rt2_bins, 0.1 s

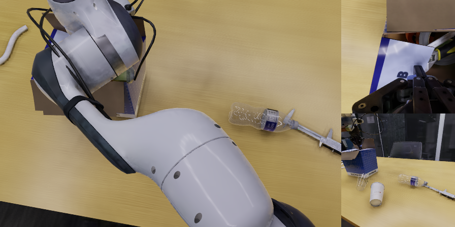R 588 454 246, 16 4 -99, -15 99 1, 1. Camera 219 216 989, 33 7 -94, 21 -98 0

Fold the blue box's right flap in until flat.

0 128 128 128 128 128 128 254
